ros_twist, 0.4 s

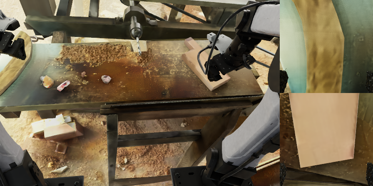R 323 -335 70, 22 -9 -97, 34 -93 16, 94. L 449 385 62, 23 -6 -97, -26 -96 0, 94. Camera -88 3 564, 57 -8 -82, -9 -100 4

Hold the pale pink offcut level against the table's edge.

right_twist: {linear: {x: 0.016, y: 0.001, z: -0.024}, angular: {x: 0.00, y: 0.00, z: 0.00}}
right_gripper: {position: 0.094}
left_twist: {linear: {x: 0.003, y: 0.003, z: -0.020}, angular: {x: 0.00, y: -0.01, z: -0.01}}
left_gripper: {position: 0.094}
